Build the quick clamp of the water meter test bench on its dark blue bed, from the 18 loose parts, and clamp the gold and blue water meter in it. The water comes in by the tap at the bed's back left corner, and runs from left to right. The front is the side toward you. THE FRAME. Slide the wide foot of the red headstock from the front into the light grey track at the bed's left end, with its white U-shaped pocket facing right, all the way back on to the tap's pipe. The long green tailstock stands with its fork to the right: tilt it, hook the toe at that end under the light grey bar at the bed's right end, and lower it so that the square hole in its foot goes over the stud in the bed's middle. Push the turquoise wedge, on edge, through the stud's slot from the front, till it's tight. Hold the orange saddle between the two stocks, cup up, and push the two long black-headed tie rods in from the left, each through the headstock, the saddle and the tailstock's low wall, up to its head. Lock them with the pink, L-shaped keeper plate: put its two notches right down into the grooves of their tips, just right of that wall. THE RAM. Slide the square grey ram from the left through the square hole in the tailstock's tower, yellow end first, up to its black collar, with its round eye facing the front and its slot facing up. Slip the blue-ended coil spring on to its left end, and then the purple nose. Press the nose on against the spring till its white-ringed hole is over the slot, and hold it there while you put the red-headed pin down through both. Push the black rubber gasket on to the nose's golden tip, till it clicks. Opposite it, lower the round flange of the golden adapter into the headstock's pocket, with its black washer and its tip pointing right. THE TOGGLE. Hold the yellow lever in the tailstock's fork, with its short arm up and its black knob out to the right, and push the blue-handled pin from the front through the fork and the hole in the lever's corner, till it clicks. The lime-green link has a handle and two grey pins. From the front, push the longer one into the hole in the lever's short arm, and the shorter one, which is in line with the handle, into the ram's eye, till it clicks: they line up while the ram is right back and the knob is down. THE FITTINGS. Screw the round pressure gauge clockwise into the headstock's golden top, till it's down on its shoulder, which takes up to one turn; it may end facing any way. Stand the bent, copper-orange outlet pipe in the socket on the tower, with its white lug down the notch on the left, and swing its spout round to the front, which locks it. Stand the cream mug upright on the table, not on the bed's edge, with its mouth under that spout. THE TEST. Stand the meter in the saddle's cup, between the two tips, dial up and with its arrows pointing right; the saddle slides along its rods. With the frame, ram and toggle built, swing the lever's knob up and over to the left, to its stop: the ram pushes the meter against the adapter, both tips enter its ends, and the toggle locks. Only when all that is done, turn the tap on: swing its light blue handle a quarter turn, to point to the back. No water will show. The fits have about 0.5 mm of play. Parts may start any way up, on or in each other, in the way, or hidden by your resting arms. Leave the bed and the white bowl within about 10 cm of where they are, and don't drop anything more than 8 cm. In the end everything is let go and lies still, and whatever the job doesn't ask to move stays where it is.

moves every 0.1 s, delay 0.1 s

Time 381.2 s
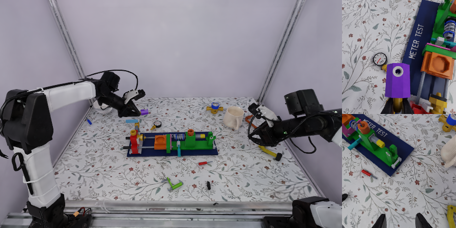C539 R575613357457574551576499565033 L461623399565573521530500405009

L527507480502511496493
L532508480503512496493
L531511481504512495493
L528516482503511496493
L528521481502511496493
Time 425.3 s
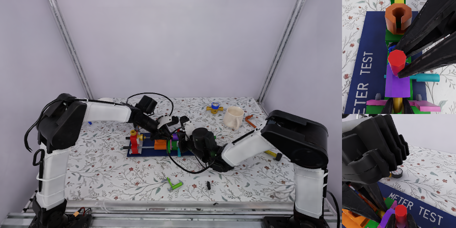C539 R507634381450525583586500552010 L499643381573569502501501400009

R503514498497500496491
R503513498497500496491
R502512498497500497491
R502512498497500497491
R502512498497500497491
R502511498497500497491
R502511498498500497491
R502511498498500497491
R502511499498500497491
R503510499498500497491
R503510499498500497491
R503510499498500497491
R503510498498500497491
R502510499498500497491
R502510499498500497491
R503510499498500497491
R503510499498500497491
R502510499498500497491
R501500500500500500491
R499491501502500502491
R499491501502500502514
R499491501502500502512
R499492501502500502511
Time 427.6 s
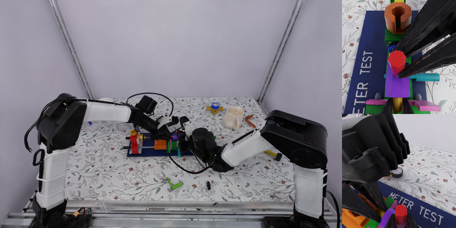C539 R507635381449526582585500553016 L498644381572569502502501400009

R499484503503501504500
R499484502503501504500
R499485503503501504500
R503483496503501504500
R507482490503502504500
R510482484503501504500
R512480484503502504500
R509478486503502504500
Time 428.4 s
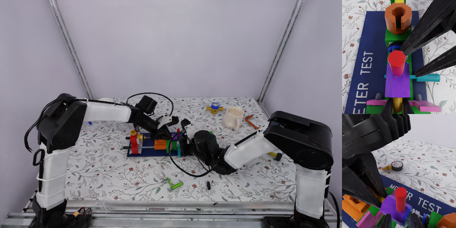C539 R510638377450530581585498553021 L499643381573569502502501400009

R504467493505503508500
R497451497509502513500
R494444499510502516500
R494445499510501516500
R494447499510501516500
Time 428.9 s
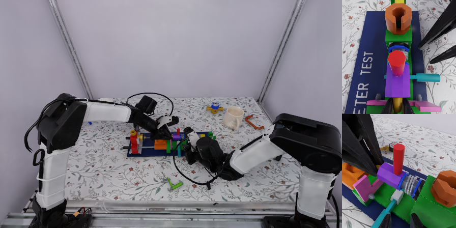C539 R514644371453538579584493554021 L499643381573569502502501400009

R494447498510501516500
R493448501510502516500
R491448503510502516500
R490449506510502516500
R490450506510502516500
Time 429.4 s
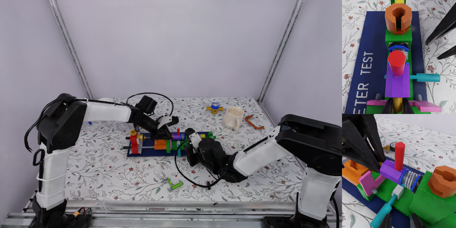C539 R516643369452538579584493554021 L499643381573569502502501400009

R490450506510502516500
R490450506510502516500
R490453506509501515500
R491460506508501514500
R492472505506500510500
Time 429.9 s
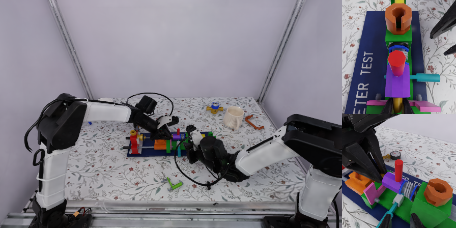C539 R515636370451532581585496553021 L499643381573569502502501400009

R493482504504500507500
R494488503503500505500
R496492503502500503500
R497497501
R499502500
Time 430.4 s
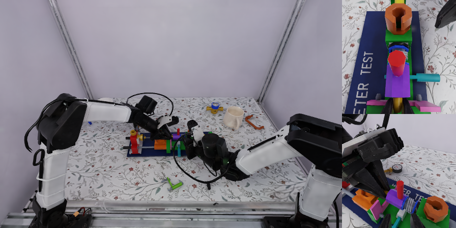C539 R513630371449524583585501552021 L499643381573569502502501400009

R500504500
R500505500
R500505500
R500505500
R500504500
R500505500
R500505499
R501505499
R501505499
R509497492497498497500 L498500500
R518489485495496496500 L497500501
R531482483494496495500 L496500501
R541475483494497496500 L495500501
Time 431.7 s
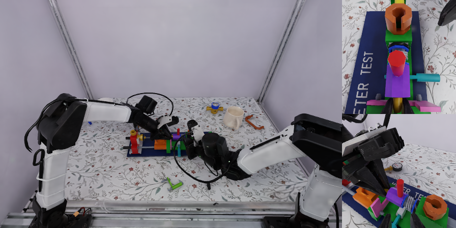C539 R515628369449526582585500553021 L499643381573569502502501400009

R546480485493498495500 L494500501
R537498490492499493500 L494501501
R524513491492498492500 L495501501500500499518
R512521492493498493500 L495500500500500500518
R508522493494498494500 L496500500500500500516
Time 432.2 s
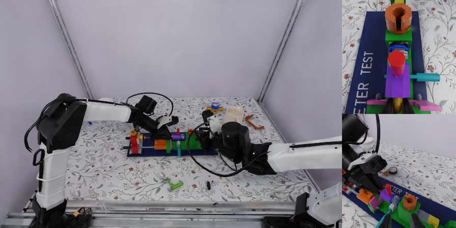C539 R525616366448528581584501554021 L498643381573568502501501400017

R507516495496499496500 L495503498
R507513496497499497500 L495503497
R506511496498499498500 L496503497
R505509497 L496503497
R518502494496497496500 L492501496
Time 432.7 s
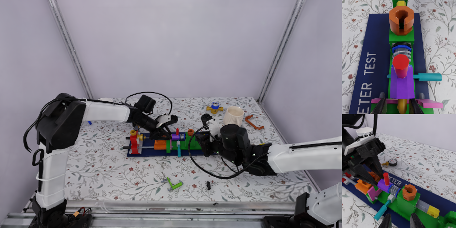C539 R526621365448534579583499555021 L498642382574567502501502400025

R530494491493495493500 L487499494497501502500
R538491488491494491500 L485498493497501503500
R540491485490493490500 L482496494496501503500
R539501483487492487500 L479497495496500504500
R540505484486491486500 L472503498495497507500
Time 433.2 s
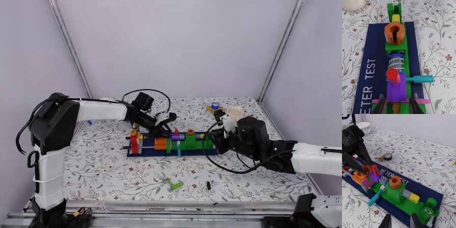C539 R539617363448541575582500557021 L498636380578563501497505400025

R540500485486491487500 L468510501494494510500
R539493485487490488500 L466514503492492511500
R537491485487490489500 L467517503491492512500
R537492484487489489500 L474516493492492512500
R538493483487489489500 L481513485493492512500
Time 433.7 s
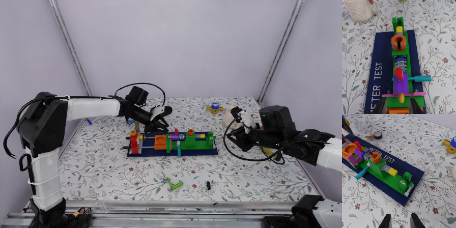C539 R558616361453559566581499558021 L495628381580560503498508400025

R528495483489489491500 L485512483494493512500
R520495484491489493500 L495517476493492512500
R513495485493489494500 L503527470492492513500
R514494489494491495500 L508536464491490514500
R509493494497493496500 L503535476492490513500
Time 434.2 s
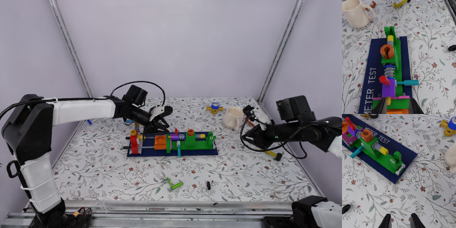C539 R570615357456571555578500562021 L497623372580560502497508400025

R507493497498494497500 L504532482494488512529
R505494499498495498500 L505531484495488512529
R508491503498497498500 L509534480495487512519
R506490504 L505532484495489512500
R501492502500497499500 L507533484496488512500
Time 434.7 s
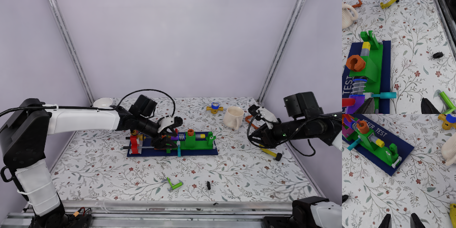C539 R575614356458574552578500563021 L506626358579561500496504400054

R497494501501496500500 L507533487497487512500
R496494501501496500500 L510536484497486512500
R496494501501497500500 L506535487497488512500
R497494502501497500500 L507537487497488512500
R497494502 L508540490498487512500
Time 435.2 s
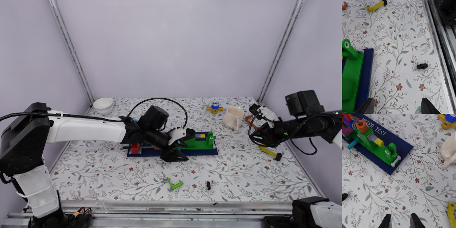C539 R576613356458575551577500564021 L515628346579561498496503400054

R497496502 L512545488498486512500
R498498501 L507546491498487513500
L509553490497488514500
L507557494497487515500
L507558496498487516500
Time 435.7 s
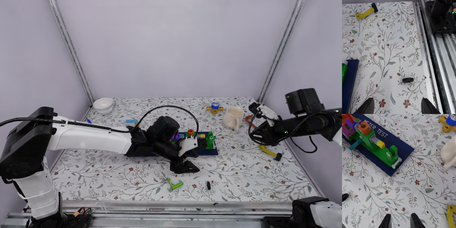C539 R575612357457574551576499565021 L523629336581559498497502400054

L504554500498488515500
L503548502499489514500
L503542508500489512500
L503540511501488511500
L502540510502489512500
